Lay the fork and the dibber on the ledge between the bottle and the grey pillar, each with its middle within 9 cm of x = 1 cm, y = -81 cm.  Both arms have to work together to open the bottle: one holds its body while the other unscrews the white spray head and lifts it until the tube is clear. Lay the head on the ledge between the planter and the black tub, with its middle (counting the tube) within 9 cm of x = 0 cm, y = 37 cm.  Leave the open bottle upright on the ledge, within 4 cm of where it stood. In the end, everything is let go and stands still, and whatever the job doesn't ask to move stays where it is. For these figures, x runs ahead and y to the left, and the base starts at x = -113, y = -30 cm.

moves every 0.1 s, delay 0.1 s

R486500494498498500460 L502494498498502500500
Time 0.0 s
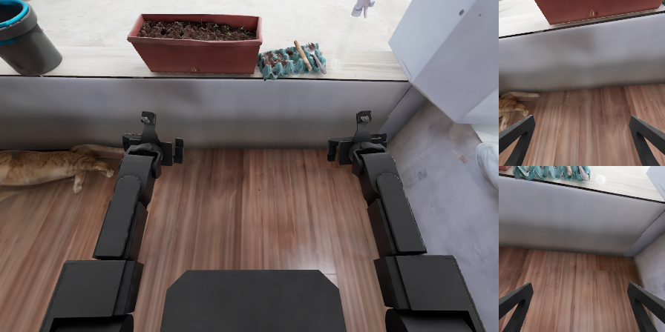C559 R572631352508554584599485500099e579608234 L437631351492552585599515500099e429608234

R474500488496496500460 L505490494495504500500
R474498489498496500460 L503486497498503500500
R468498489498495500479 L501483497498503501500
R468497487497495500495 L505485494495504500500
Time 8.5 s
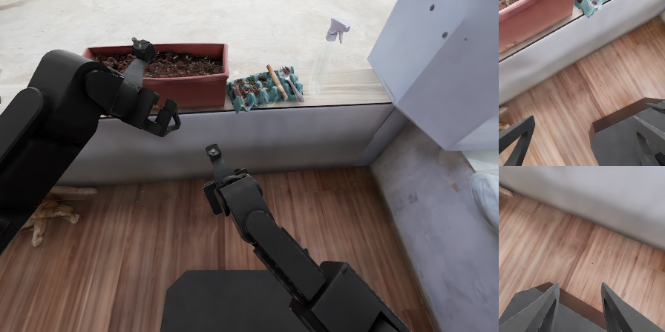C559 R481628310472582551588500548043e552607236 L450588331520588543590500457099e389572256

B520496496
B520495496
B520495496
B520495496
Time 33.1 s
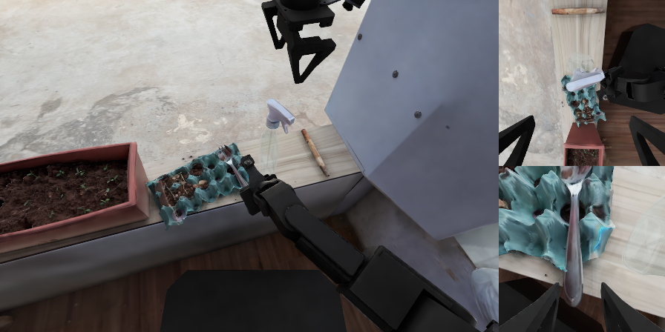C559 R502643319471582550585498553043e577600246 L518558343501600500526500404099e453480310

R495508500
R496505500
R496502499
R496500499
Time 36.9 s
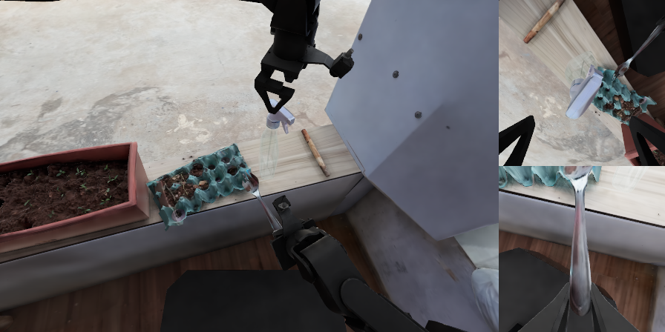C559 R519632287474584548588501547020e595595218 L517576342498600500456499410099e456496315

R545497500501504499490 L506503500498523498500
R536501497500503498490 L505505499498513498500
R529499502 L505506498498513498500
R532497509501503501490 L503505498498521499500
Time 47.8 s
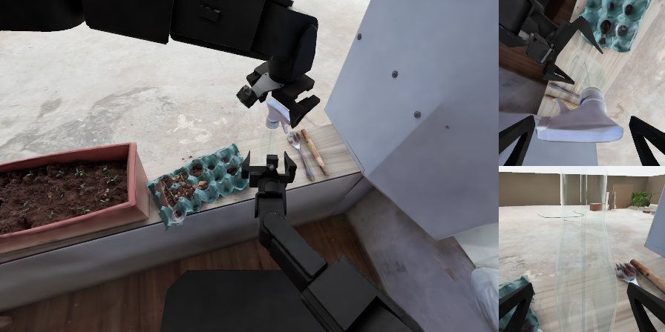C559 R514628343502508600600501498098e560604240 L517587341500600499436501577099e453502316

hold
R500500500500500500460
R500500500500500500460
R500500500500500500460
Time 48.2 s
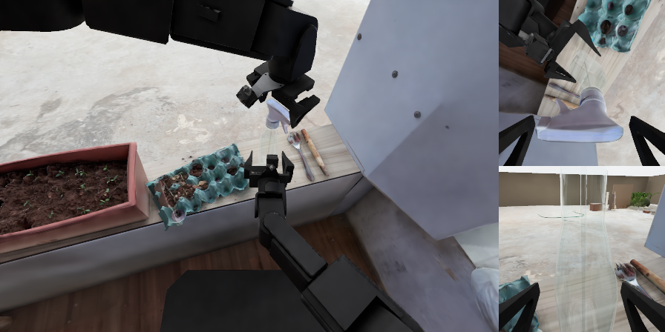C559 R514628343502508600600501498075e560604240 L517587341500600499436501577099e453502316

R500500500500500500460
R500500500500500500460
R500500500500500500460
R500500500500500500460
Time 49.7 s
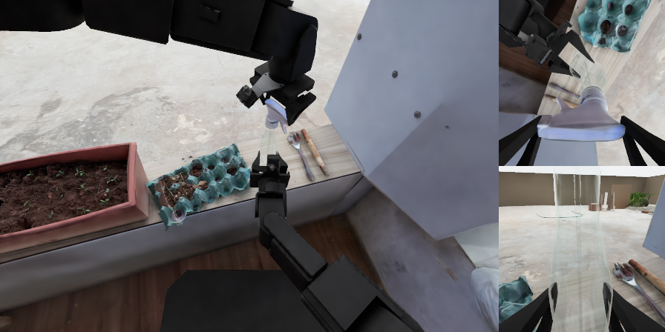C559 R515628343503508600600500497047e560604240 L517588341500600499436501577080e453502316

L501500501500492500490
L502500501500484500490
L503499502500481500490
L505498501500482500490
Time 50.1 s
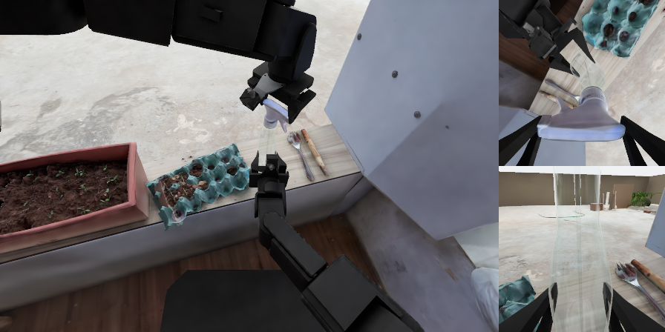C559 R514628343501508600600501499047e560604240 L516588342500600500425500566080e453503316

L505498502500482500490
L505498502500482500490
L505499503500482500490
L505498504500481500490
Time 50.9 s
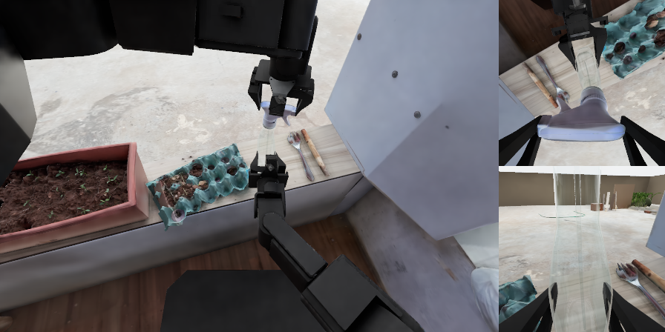C559 R513628343501508600600501499047e560604240 L517587343500600500401500517080e456509317

L505497503500481499490
L505497503500481499490
L504497503500481499490
L504497504499480499490
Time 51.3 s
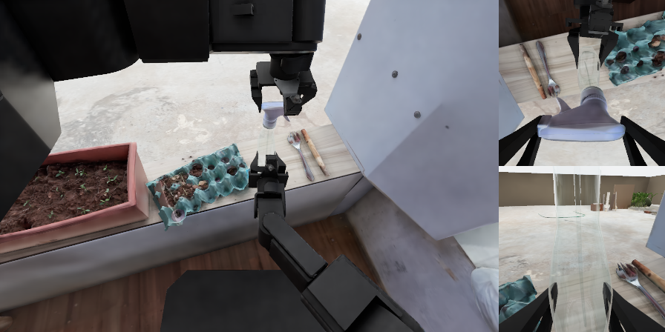C559 R513628343501508600600500499047e560604240 L517587344499600500401499490080e457514317

L504497504499480499490
L504497504500480499490
L504498503500480498490
L500494509501479500490
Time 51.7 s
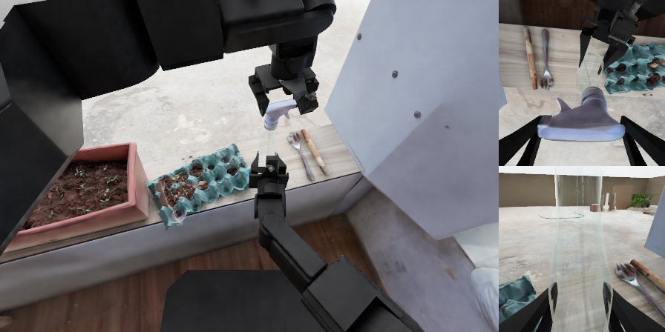C559 R514628342502507600600500498047e560604240 L517587344500600500407500463080e458519317

R499500502 L499496510500479500490e502497500
R499499502 L499497509500480500490
R499499502 L498496508501480501490
R497499501 L496495506501481502490e505469500
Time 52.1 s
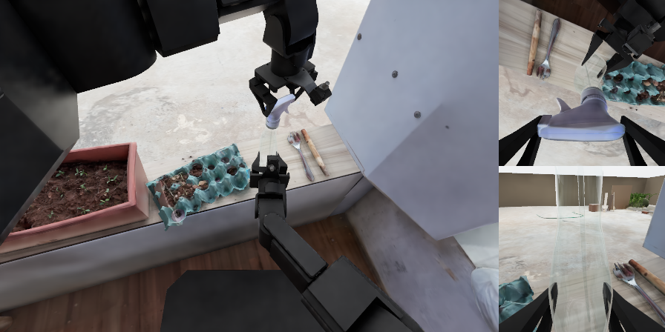C559 R515628342503508600600500497047e560604239 L518586345502600499422501437080e458516317

R496500501 L495492505502483503490e505468499
R497499501 L495489504502483503490
R497500500 L496484503502484502490
R497499500 L495479503502484502490
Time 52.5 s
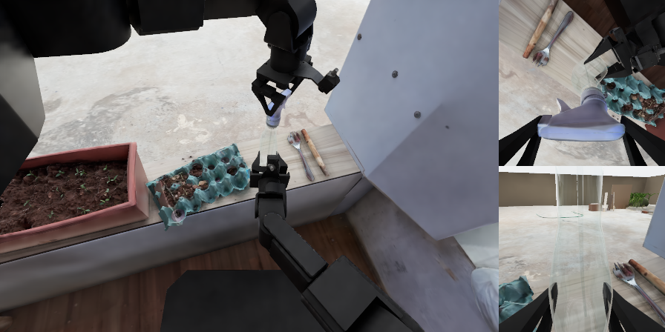C559 R515628343503508600600500497047e560604240 L517585346502600498444499417080e458507317

R498499500 L497484502502492501490
R499500501 L497491502
L499495501
L501495500
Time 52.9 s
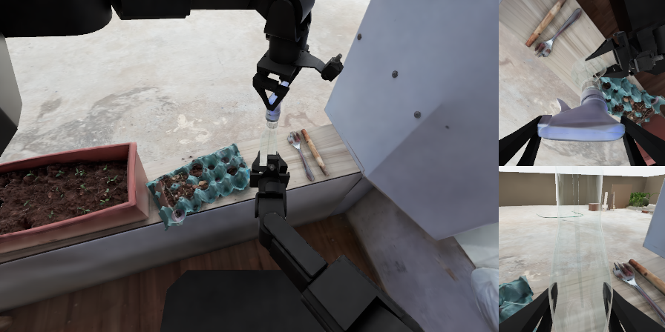C559 R515628343503508600600500497047e560604240 L517581347502600499454500411080e457503316

L501496500
L501495501
L501496501
L501498500
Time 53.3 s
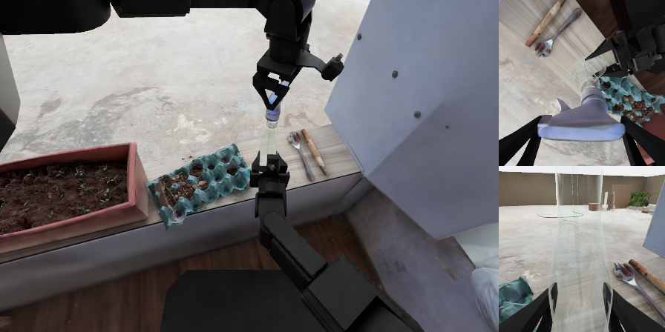C559 R515628343503508600600500497047e560604240 L517580347501600500453500412080e457502316

hold
hold
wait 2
L499488501500491500490
L498476501500483500490
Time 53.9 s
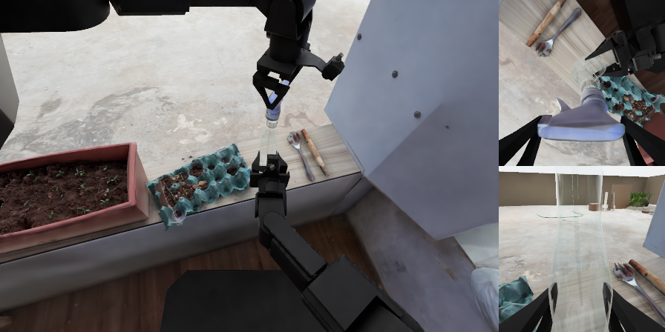C559 R515628343503508600600500497047e560604240 L517580346502600499456500410080e456501316

L494462503501482501490
L493456503501482501490
L494453502501482501490
L496450499500482500490
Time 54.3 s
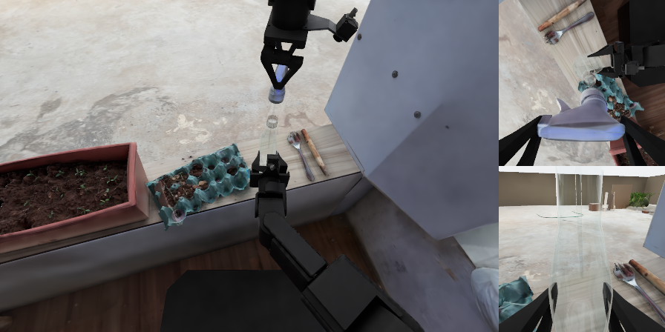C559 R515628343503508600600500497047e560604240 L516564347501600499483500402080e453491314

L495449500501482500490
L496447501501482500490e497456482
L498448499501482499490e502455480
L495449503504481502490
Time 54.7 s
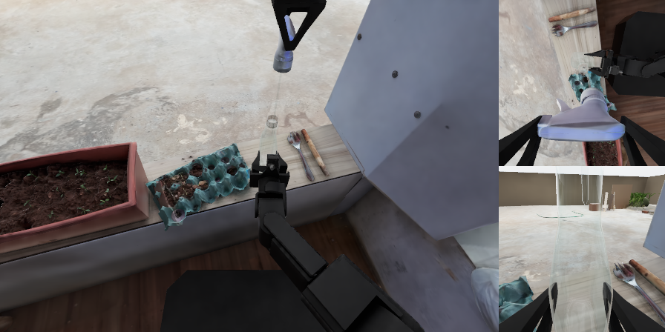C559 R515628343503508600600500497047e560604240 L515544347502600499511498401080e450477309

L499461497500482501490
L498469497499482500490
L500482499500490500490
L500493499
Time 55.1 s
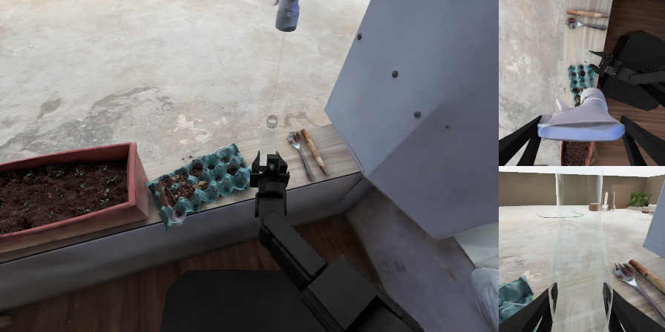C559 R515628343503508600600500497047e560604240 L514529347501600500537500407080e451465303

hold
L501502499
L501501499
L501501499
L501502499
L501502500
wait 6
R500500499500500500540 L487503499502494496490
R500500499500500500540 L475504499504489493490
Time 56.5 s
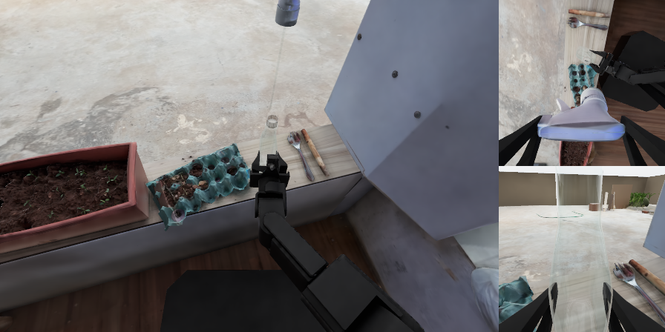C559 R515628343503508600600500497049e560604240 L514528347502600501540500408080e449464302

R499500499500500500538 L459504496504486492490
R499500500500500500518 L457501497506484492490
L472498495504492497490
L475501493504493497490e466505492
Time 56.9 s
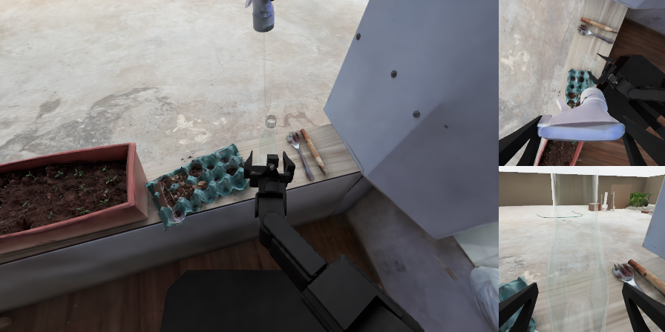C559 R515628343502508600600500497088e560604240 L502531347513599507558498418080e434464299

Re506499506 L473505496506488494490e459511491
Re506499507 L478503492502492493490
R498498495 L476509494504492495490
R501497490 L478510496508489494490
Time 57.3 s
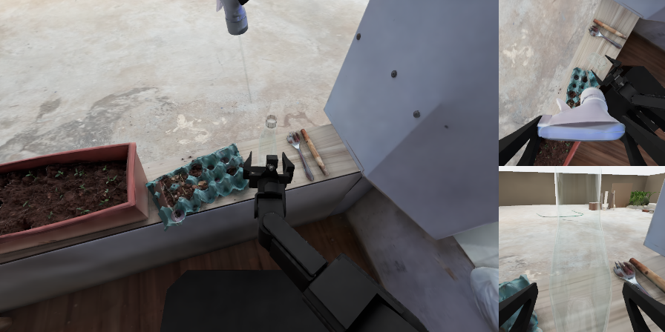C559 R514629343502509600600501498089e561604241 L492532347518597516569499428080e420467295

R500498484 L467515491509487494490e458517487
R499500480 L464516494510486494490e458521487
R499500479 L472521488508488493490
R499498481 L475519489510488495490
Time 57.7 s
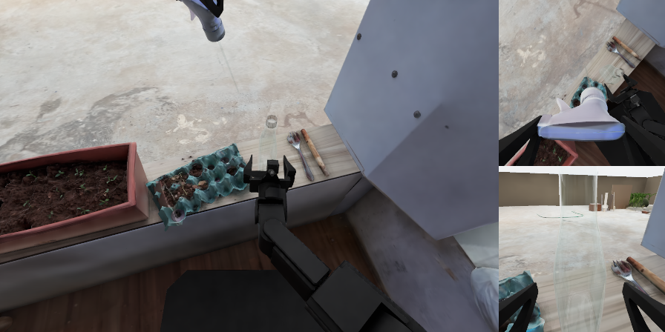C559 R514628338502508600600500498089e562604237 L480538348521592534583502445080e408472291

R499497482 L473518490510488495490
R499498481 L472521490509488495490
R499498481 L471521491510487494490e471532490
R500498481e509500490 L472519491510487494490e472535490
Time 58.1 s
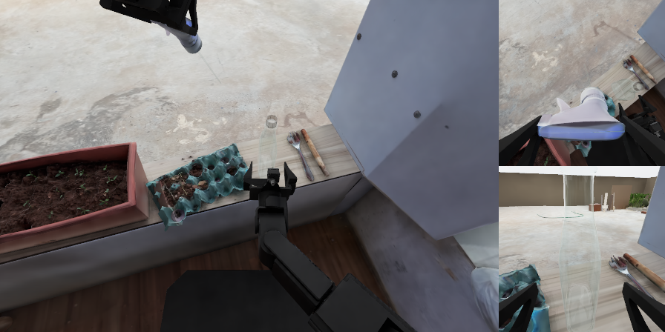C559 R514627332502508600600500498089e563604233 L468544347518583553593503464080e398480288

R503497482e511500491 L472519489508489494490
R503497482 L471516491508490496490
R507498482498499501500 L468513493507491498490
R507499483496498501500 L468514492506493500490
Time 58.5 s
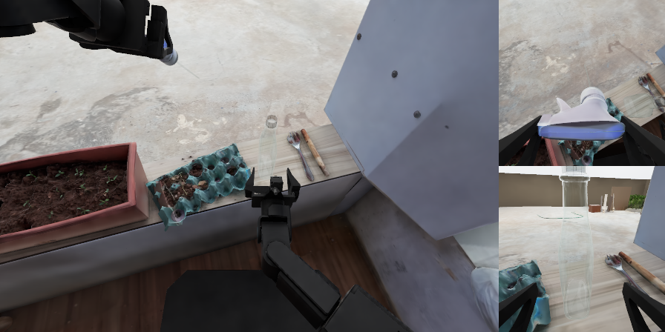C559 R516626327502508600600500498089e566604229 L456552345512574566598501481080e389491284

R509496487 L470512493505494501490
R508494489499498501500 L469514492504494501490
R508496489 L466516492505493502490
R510496488498498500500 L462517490504491502490
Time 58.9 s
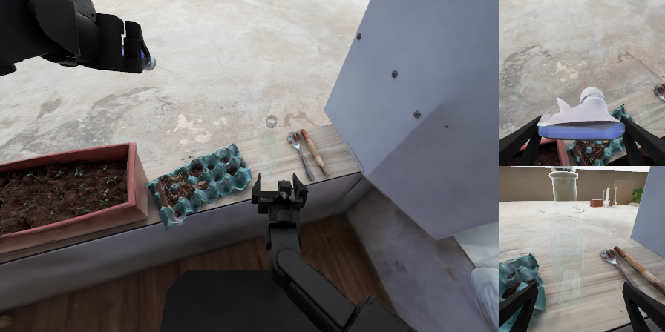C559 R520626323501511599600500499089e571604226 L444555344505568573600502490080e383497278

R507499490 L475513491502495501490e487515485
R506496491 L476511493502496501490e487515484
R506496490498498501500 L471512493504493500490
R509497489497498501500 L463511494506491501490
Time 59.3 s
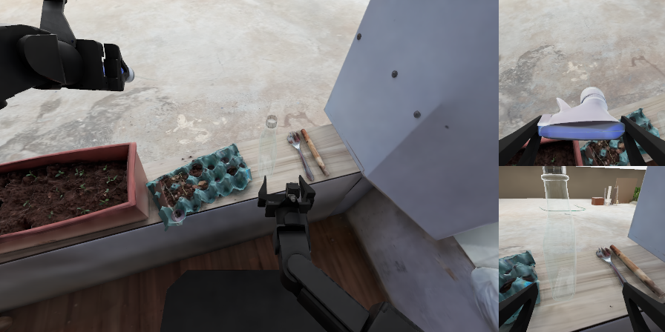C559 R523625321499514599600499501089e576603223 L433561342497565576600505499080e378502272

R508497491 L474508494504494501490
R506498491 L475507496504495501490
R507498490498499501500 L470508497506494501490
R512499488497498501500 L459512494505490501490
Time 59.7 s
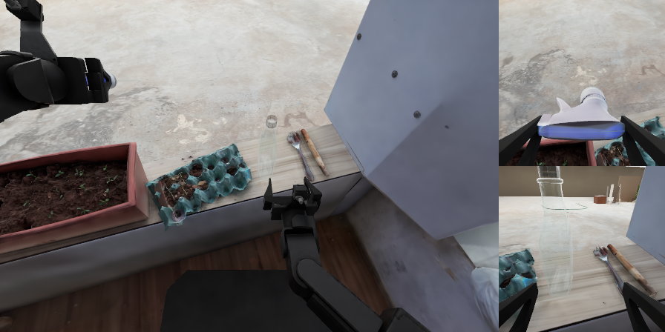C559 R526624319497515599600499503089e580601222 L423565340491559580600506507080e374506265

R510499491 L467508497503492501490
R509499491497500501500 L470506499504493501490
R508498491497499502500 L467507499507492502490
R511496489498499501500 L456515493505489502490
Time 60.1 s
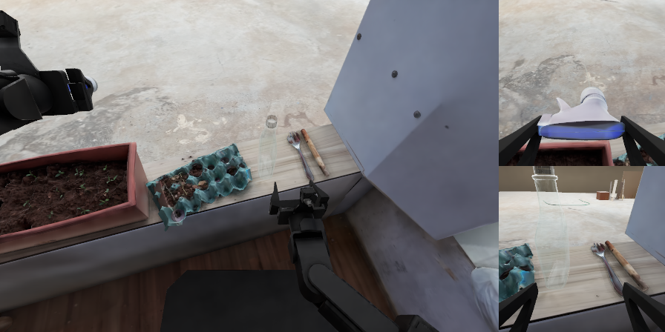C559 R529624316495518598600498506089e585600220 L412569339484553583599506515080e371509260

R510500491 L467511495502492501490
R508499492498500501500 L468507497503493501490
R510498492497499502500 L466506499506493501490e495508484
R514497490497499501500 L455513494505489502490e494509481
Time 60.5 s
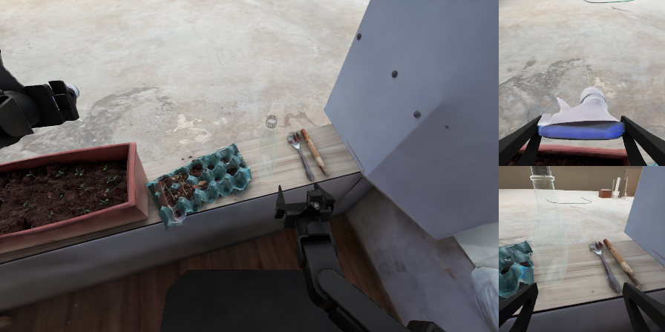C559 R532623314493520598600498508089e589598218 L402573338476548584597506524080e369511255

R513498492 L464510494503491502490
R510497493498500502500 L468506497504493502490
R510497492497500502500 L465505498507493502490
R515497490497500501500 L454513493505489502490
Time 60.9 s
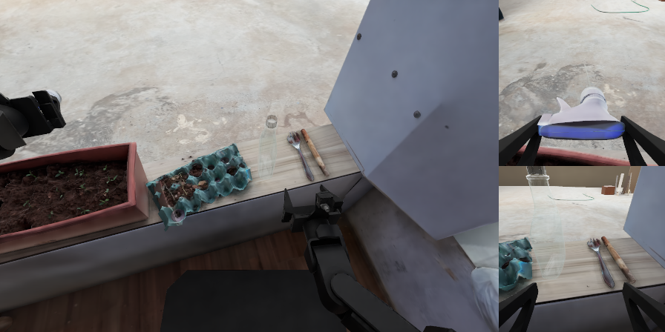C559 R536622311491523597599498510089e594596216 L391577336468542585594505533080e368513250

R511499492 L463508494503491502490
R510499492498500501500 L467506497504493503490
R510498492497499501500 L465506497506492502490
R514497490497499501500 L455513493504490502490
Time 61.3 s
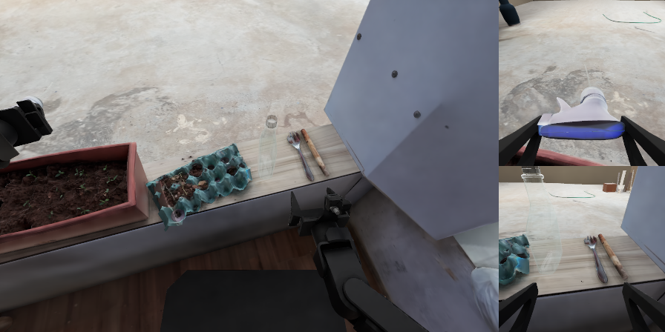C559 R539622309489525596599498512089e598593214 L379581335460536584591504542080e367515248

R511498493e509493491 L464507495503492503490
R510498492498500502500 L463505495504492503490
R513498491497500501500 L463506496506492502490
R513497490497500501500 L459509493504491503490
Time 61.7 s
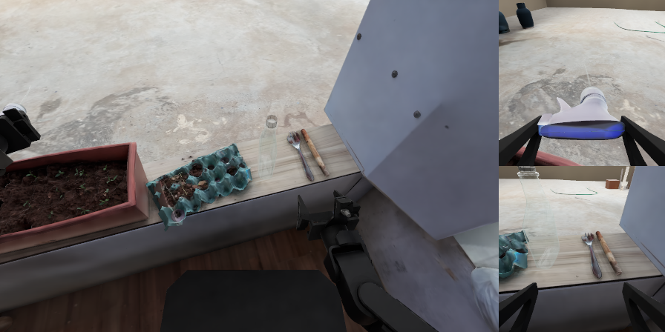C559 R543621306487527595599498514089e603590212 L368586333453531582587502549080e367516248

R515496491497500501500 L463508494503492503490
R511497491497499502500 L471505497504493502490e499509496
R510497492 L477504498503494502490e500510496
R510498494498500501500 L483505498503496501490
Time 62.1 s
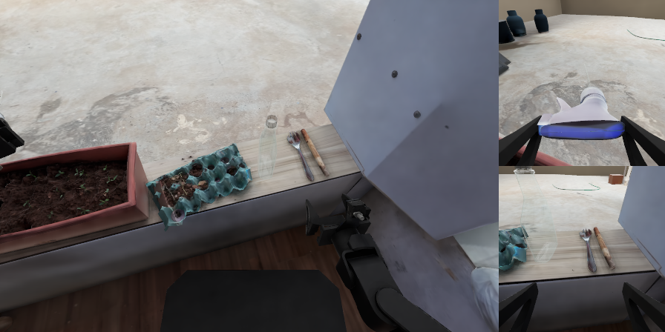C559 R547621304486530594599499516089e608587210 L356589330444526578581502558080e367518247

R506498495 L491501503503498501490
R507498494498501501500 L493501503
R507499493 L494503503502498500490
R508499493497500501500 L493504502
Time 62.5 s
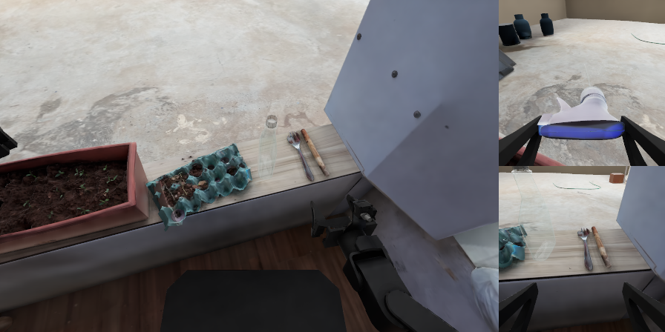C559 R550620302485531594599499516089e610585209 L351590330441523578580501560080e367519246

R508499494 L493504502501498500490
R509497495 L493503501502498500490
R506499494498500501500 L494502502
R504499495 L497502502
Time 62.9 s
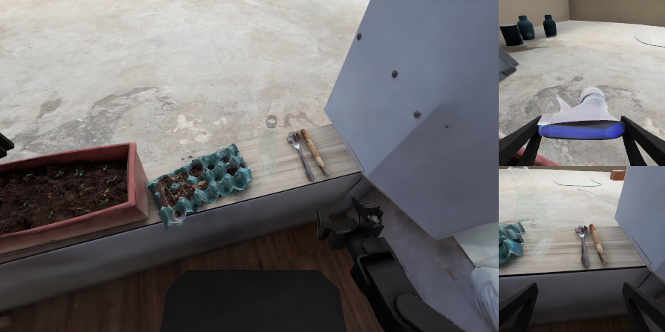C559 R552620301484533593599498517089e613582208 L348591329440522577579500562080e367520246

R503499497 L500501503e500507498
R502499497 L501501503e500507498
R501500497 L502502503
R501500497 L501500504
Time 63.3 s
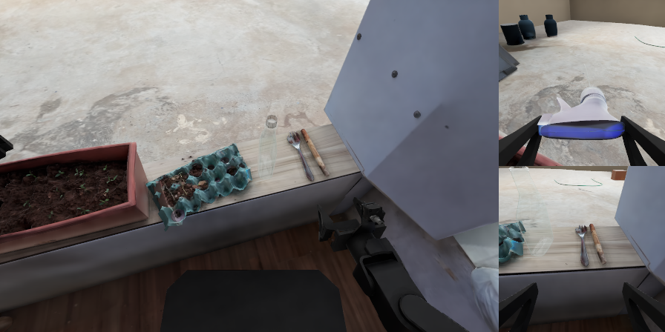C559 R553619301484533593598498518089e614581208 L348592329439522576578500562080e367521246

R501500498 L501498504
R501500498 L500497502
L499497502
hold
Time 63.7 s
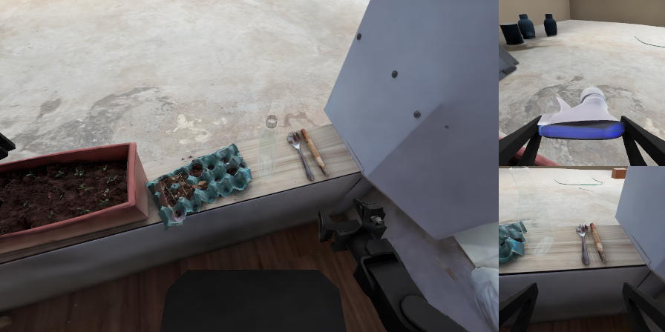C559 R553619300484534593598499518089e614581208 L348592330440522576578500562080e367522246

hold
B500504505
B499508511
B498513516
B498517519
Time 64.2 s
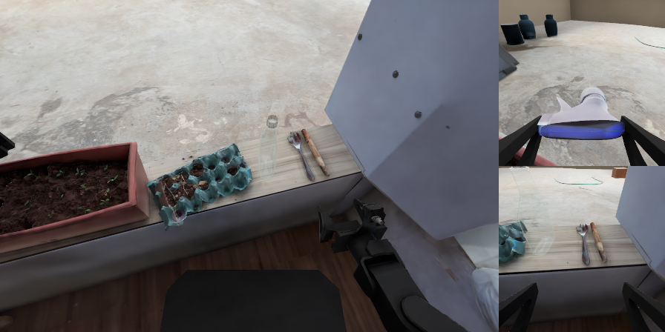C559 R552620300483534593598500518089e614581208 L347592329439522576578499562080e366522245

B498519520
B498519520
B498519520
B498519520
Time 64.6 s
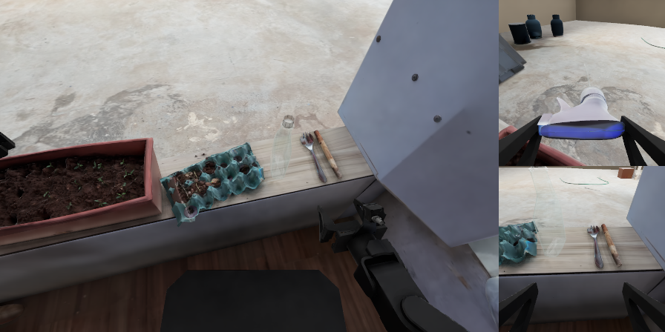C560 R550627299482534592598500519089e613589207 L345599327439522576578499563080e365530243

B498519520
B498520520
B498520519
B498520519
